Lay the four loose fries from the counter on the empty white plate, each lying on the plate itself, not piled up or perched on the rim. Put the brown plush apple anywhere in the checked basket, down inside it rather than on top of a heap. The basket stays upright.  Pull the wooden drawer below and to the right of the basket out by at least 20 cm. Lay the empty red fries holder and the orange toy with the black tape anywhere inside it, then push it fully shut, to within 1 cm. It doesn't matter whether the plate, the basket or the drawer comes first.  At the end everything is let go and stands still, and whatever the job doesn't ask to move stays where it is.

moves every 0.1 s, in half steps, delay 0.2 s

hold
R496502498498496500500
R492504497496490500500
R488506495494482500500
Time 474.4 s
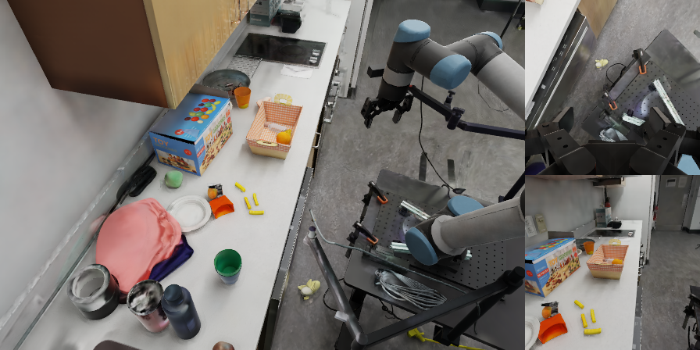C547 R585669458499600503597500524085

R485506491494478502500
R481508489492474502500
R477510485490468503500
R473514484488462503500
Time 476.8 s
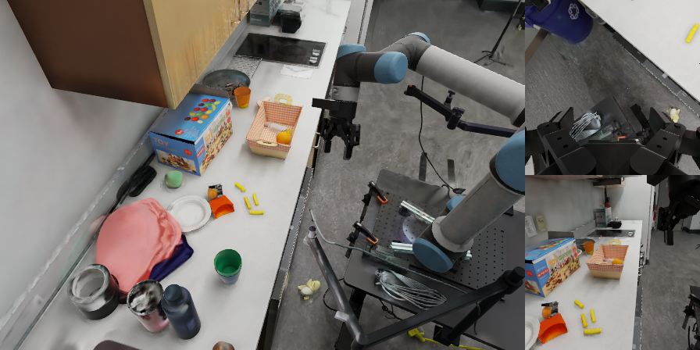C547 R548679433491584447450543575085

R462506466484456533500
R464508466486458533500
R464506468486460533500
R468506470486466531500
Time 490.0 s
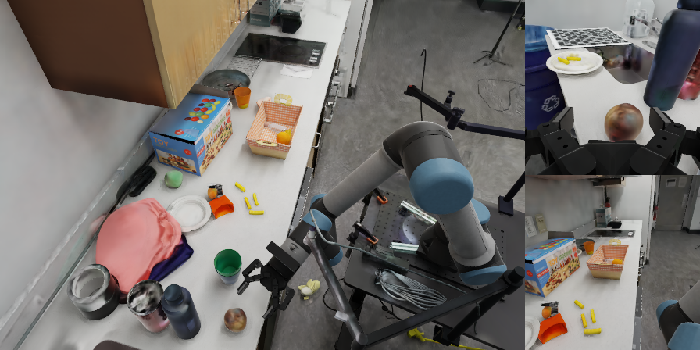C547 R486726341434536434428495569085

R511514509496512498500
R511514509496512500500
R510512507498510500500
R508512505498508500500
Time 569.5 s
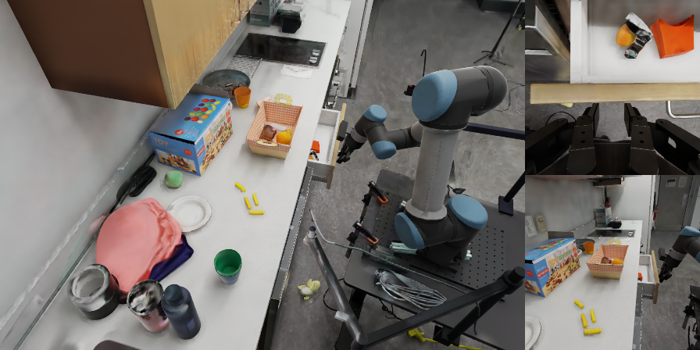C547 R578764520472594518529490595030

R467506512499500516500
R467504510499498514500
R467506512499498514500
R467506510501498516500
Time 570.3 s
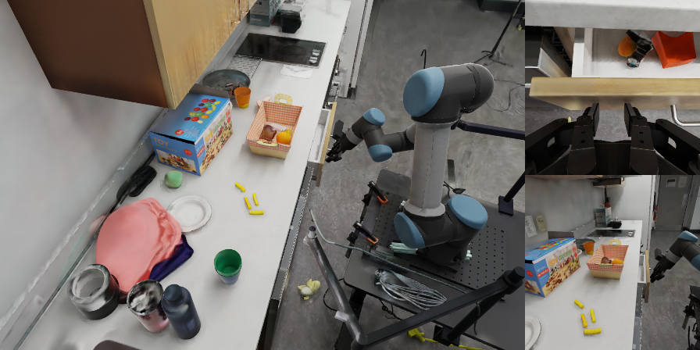C547 R567766523455587518529496596030

R467506510501498516500
R467506510499500516500
R467506510499498512500
R469506510499500508500
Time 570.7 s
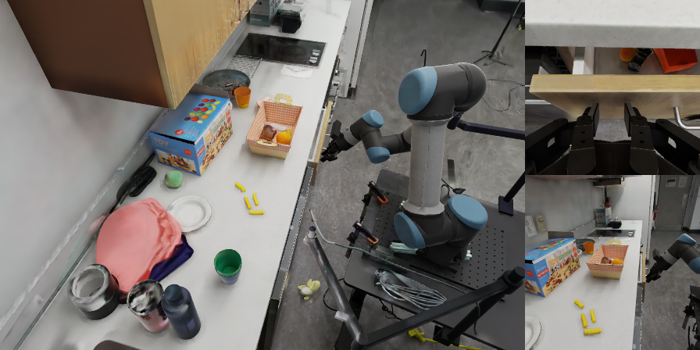C547 R561767525446583517528498596030

R467506510
R467506510
R467506510
R470506508
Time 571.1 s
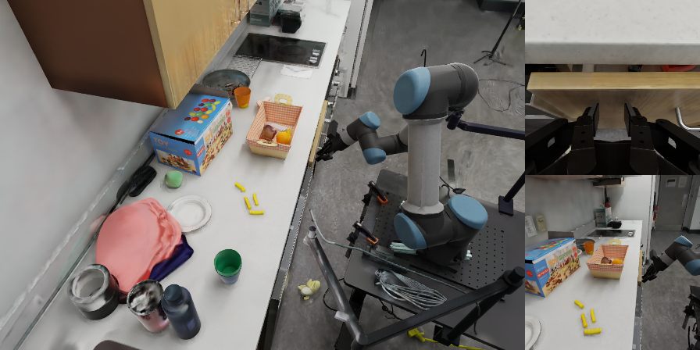C547 R556768526443580517528500596030

R478506505
R482506505
R484504505
R484504505
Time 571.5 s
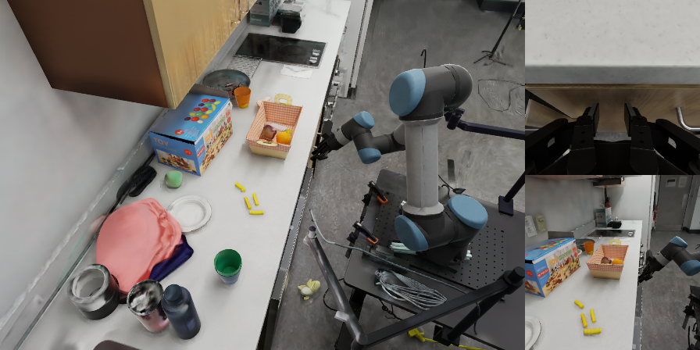C547 R551768528443580517528500596030

R488504503
R500496500
R512486495
R520480495
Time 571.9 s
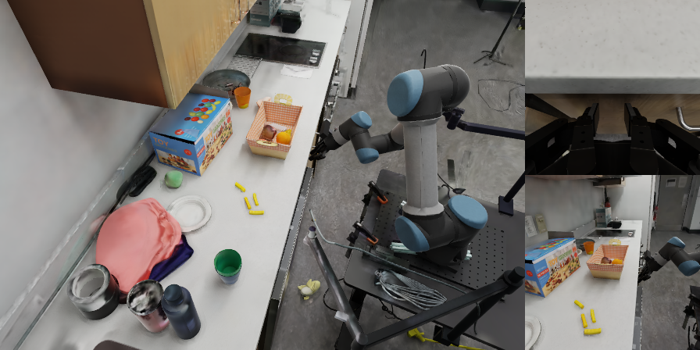C547 R549769528443580517528500596030

R520478493
R520478495
R522476493
R514484497
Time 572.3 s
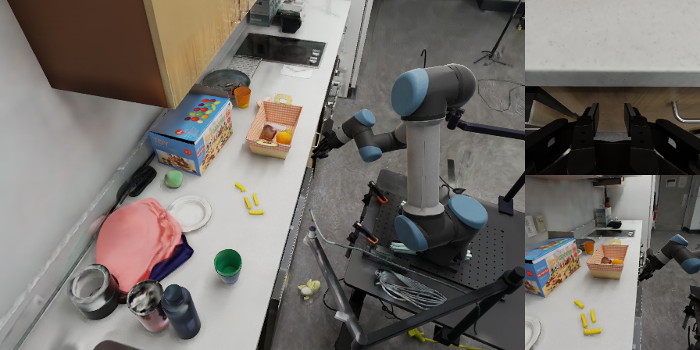C547 R552766528443580517528500596030

R506492498
hold
hold
R499490480496502498500
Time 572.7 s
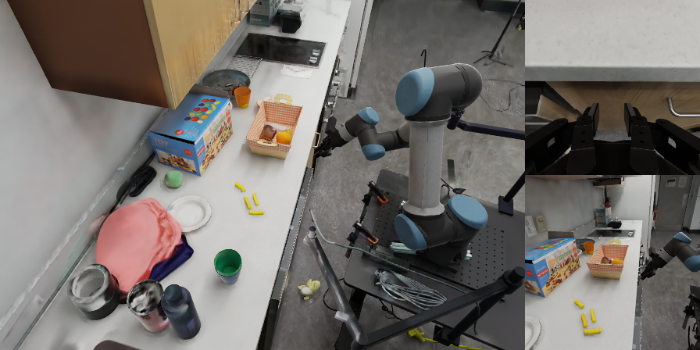C547 R554763527443580517528500596030

R502468430488506493500
R506444365475514486500
R517436321471518482500
R525446320473518480500
R524468368481512485500
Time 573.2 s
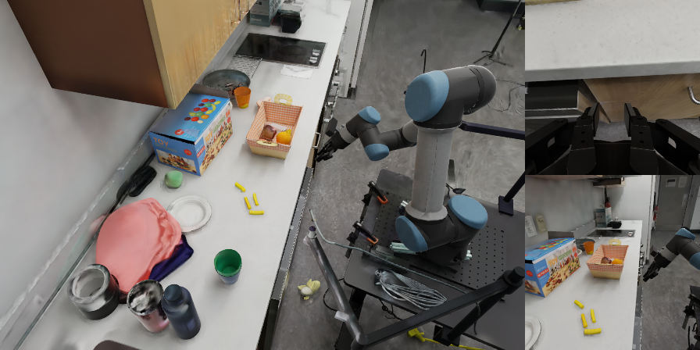C547 R555757512448585511533508594030

R512486437492506493500
R503498484
hold
hold
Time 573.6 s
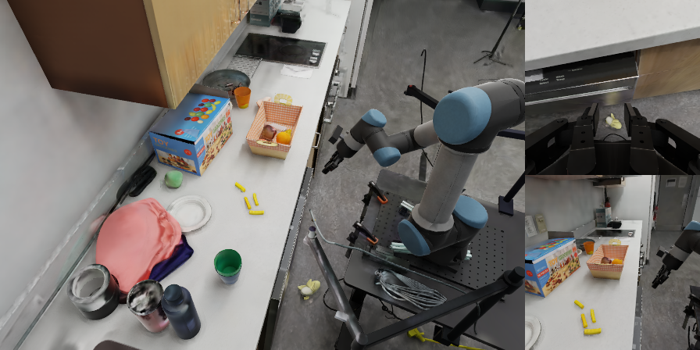C547 R559751491455589505540515590030

hold
R492496499498500498500
R466480494494504494500
R431454486489508491500
R398428474489510487500
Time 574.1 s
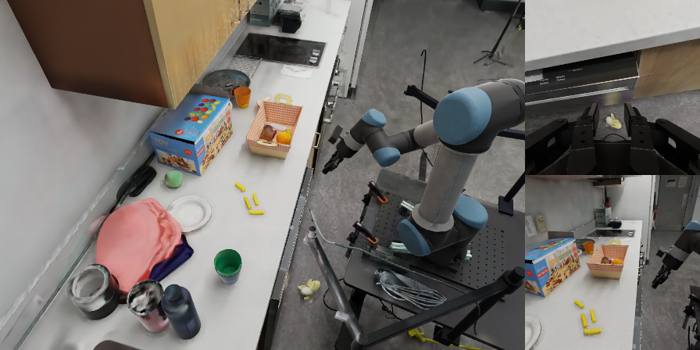C547 R558751491456590505541515590030

R381406459489512483500
R376394444491514483500
R388392433493514484500
R410404433497512488500
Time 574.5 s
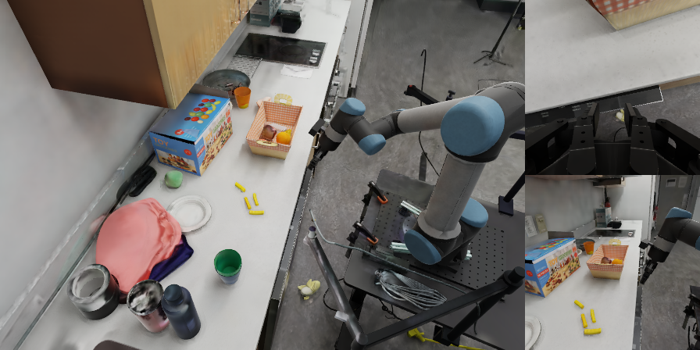C547 R540738485465594501548517586030

R443432451500506492500
R473466478
R492488497
R498496502
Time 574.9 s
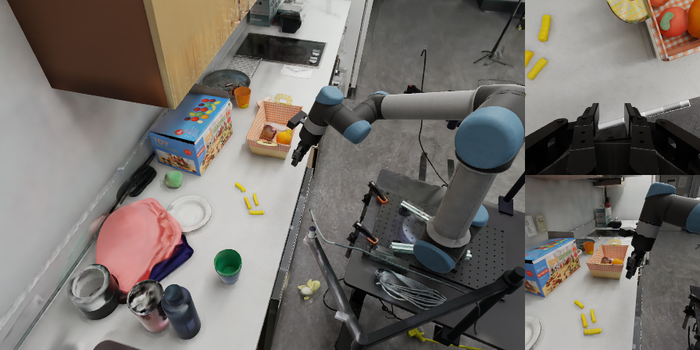C547 R526724475472596501555516582030

R498496502
hold
R488498503500502500500
R460500502498506496500
R418506503497510490500
R378514498497516482500
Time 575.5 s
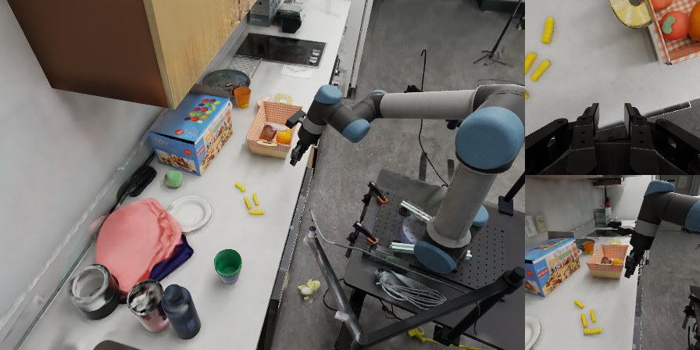C547 R525723475472596501555515582030

R349526485501518480500
R336536468503520478500
R339546454505518480500
R354548445505518482500
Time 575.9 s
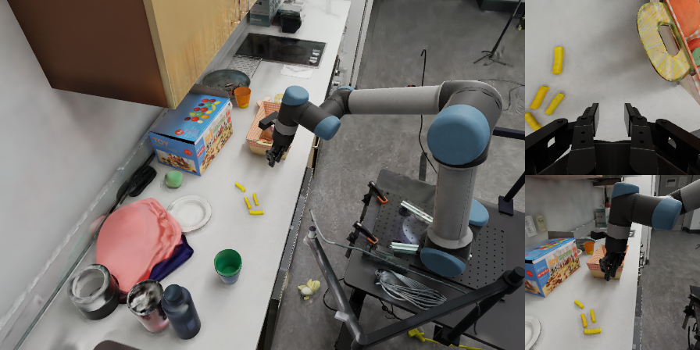C547 R506724474480598502563511577030

R384546447505514488500
R425534461503508492500
R469520480
R494508494
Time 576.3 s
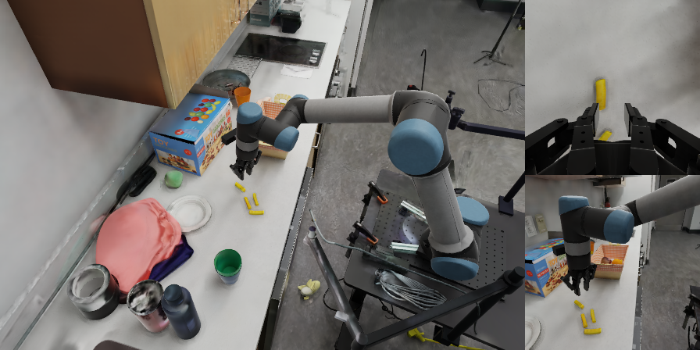C547 R477732465492599507572501569030

R502504500
R500504500
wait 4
R500514500
R498524502
R496532502
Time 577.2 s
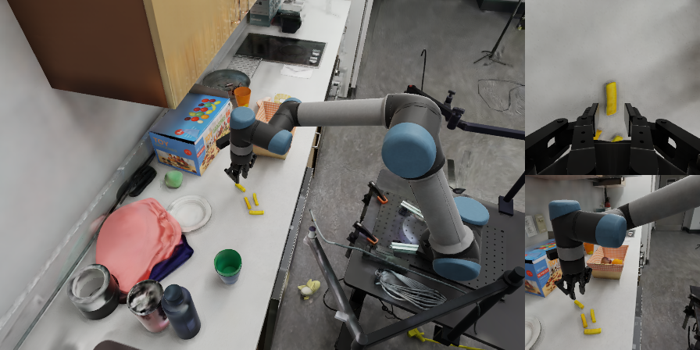C547 R475734463493599507572500569030

R496532502
R498532502
R498534502
R500524502
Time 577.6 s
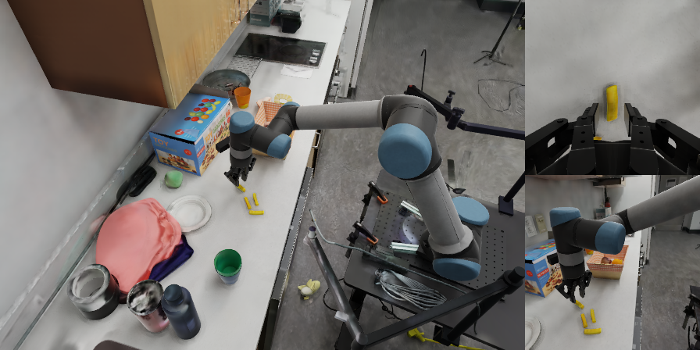C547 R474739464493599507572500569030

R500522502
R500520502
R500518502
R500514502
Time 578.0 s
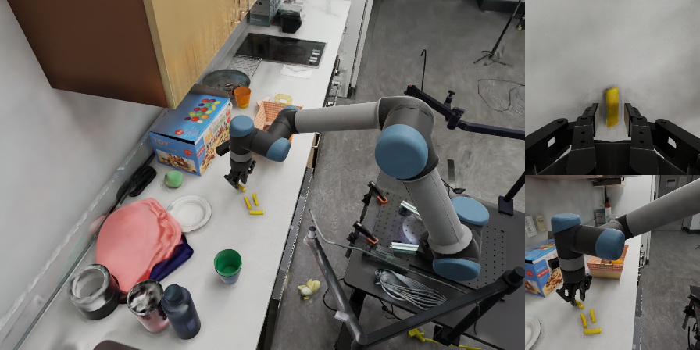C547 R474743464493599507572500569030

R500512502
R500510502
R502506502
R502504502
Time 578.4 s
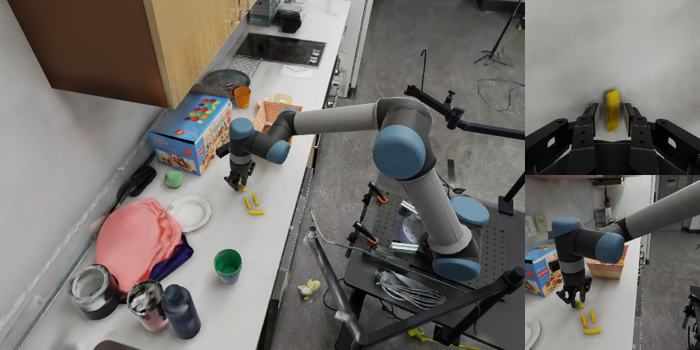C547 R473745464493599507572500569030

R502504502
R502502502500502500470
R502502502500502500470
R500502500500502500473
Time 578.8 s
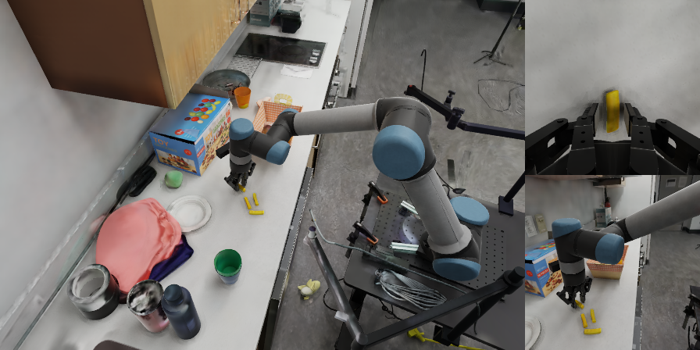C547 R473745464493600507572500569029

R500502500500500500487
R500500500500500500487
R500500500500500500487
R502488500
R502478498
R502466498
R502462498
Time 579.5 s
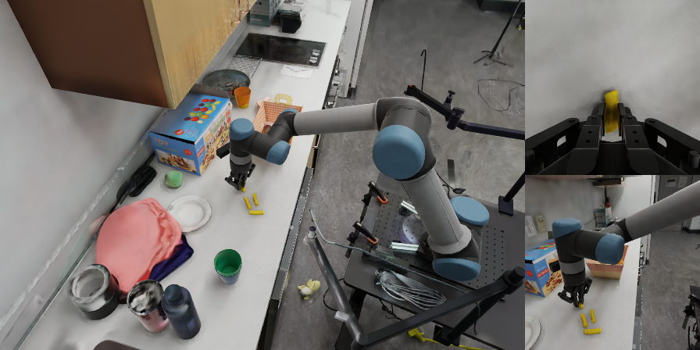C547 R474745464494600507573500568013

R500458498
R500458496
R498468498
R498478498
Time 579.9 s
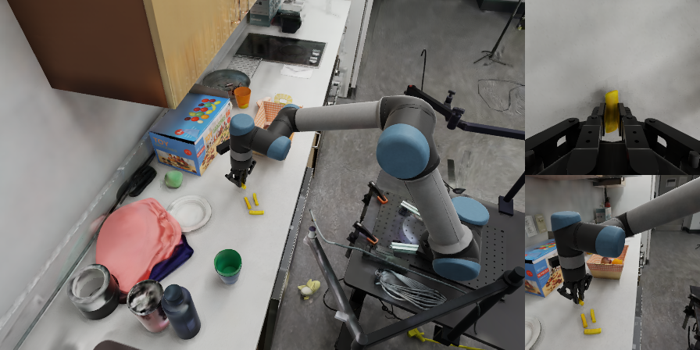C547 R474740464494600507573500568013

R498488500
R498488500
R498488500
R498488498
R498492498
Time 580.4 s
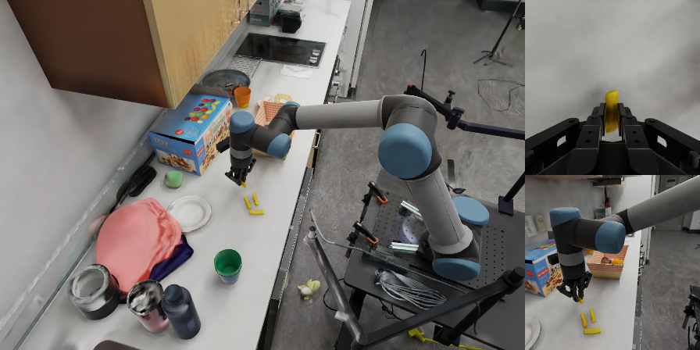C547 R474738464494600507573500568013

R498494500
hold
hold
hold
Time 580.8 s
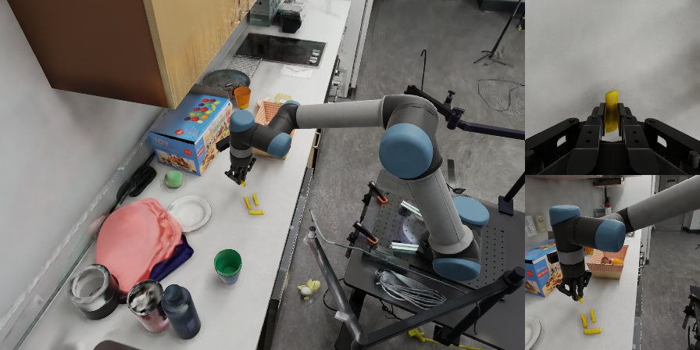C547 R474737463493600507573500568013

hold
R492500497500496500490
R469496492500486500490
R439494482500472500490
R410496470500458498490
R391500457498446498490
R380502443498438498490
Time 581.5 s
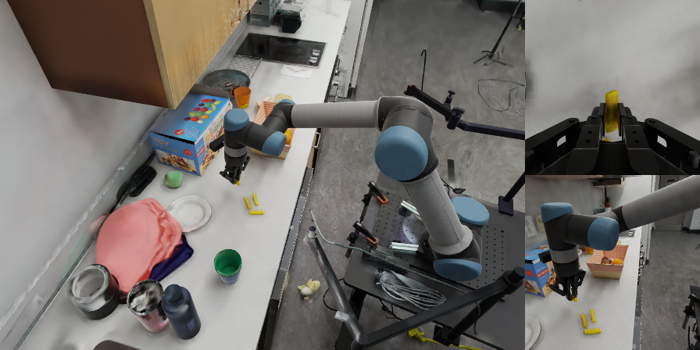C547 R467735462492599507565500576013

R380504433498432500490
R385508423500432500490
R399514418500434498490
R415516419500440498490
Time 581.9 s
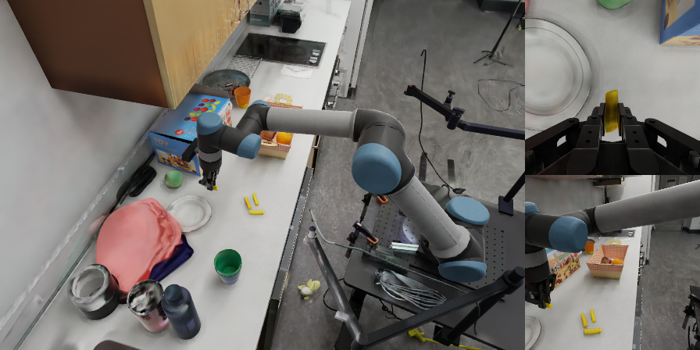C547 R449733454491599504537500593013

R433520426500446498490
R452518439498458500490
R471516460498474500490
R489514481498490500490
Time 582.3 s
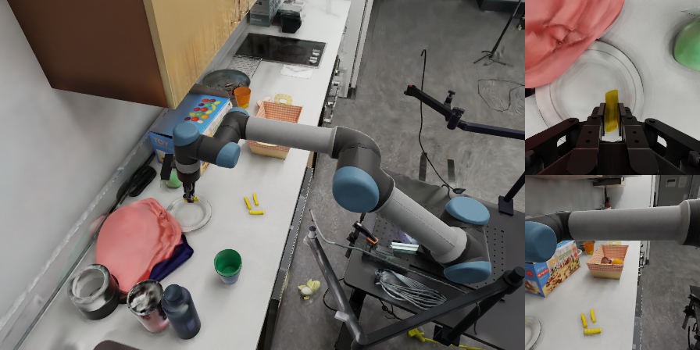C547 R432733440490599501499499600013

R498514492
R500514496
R500510496
R500510498
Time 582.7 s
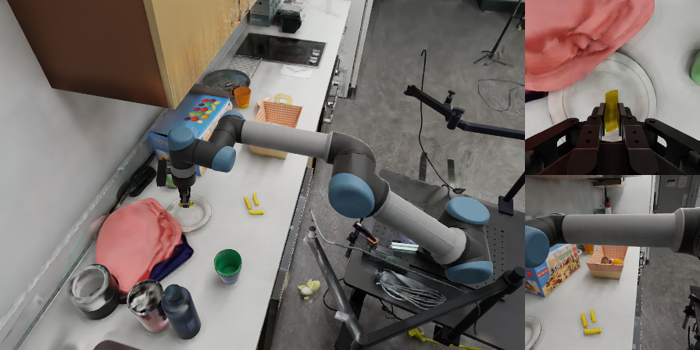C547 R429734435489599499488500599013

R500508498
R500506498
R500504500
hold
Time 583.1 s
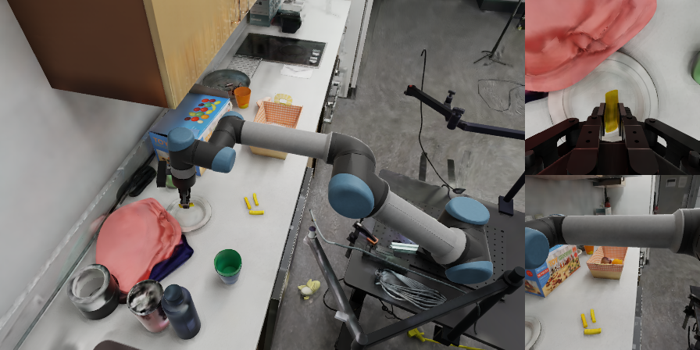C547 R429735435489599499488500599013

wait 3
R500512500
R500524502
R500532502
R500532502
R500522502
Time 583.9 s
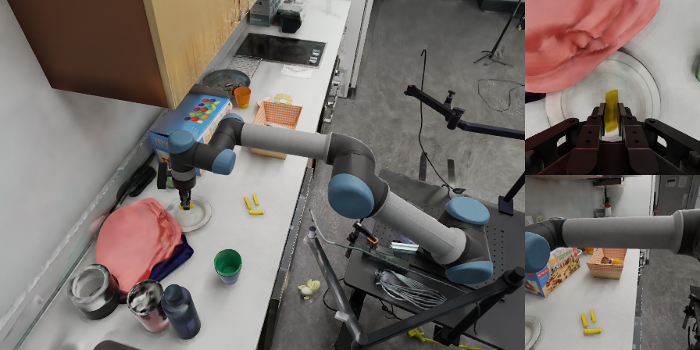C547 R429737435489599499488500599013

R502520500
R502520500
R502516502
R500508502
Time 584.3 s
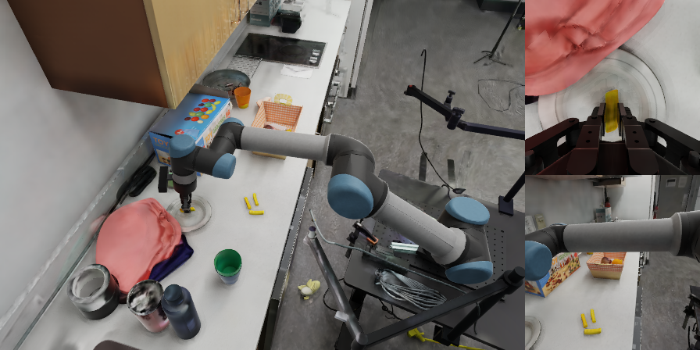C547 R429741435489599499488500599013

R500506502
R500506502
R500504502
R502502500500500498514
